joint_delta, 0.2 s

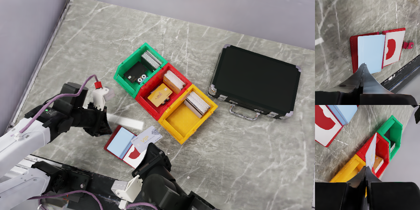R joints 72 78 42 -4 10 -71, 175 29 146, 42 67 -61, 46 42 78, 1. L joints -10 74 33 -28 31 -5, 205 186 59, 24 -56 -79, -24 -83 51, 0. Camera 143 -4 766, 26 7 -96, 27 -96 0

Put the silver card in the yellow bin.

R459555614343526597499 L503491504496496506500
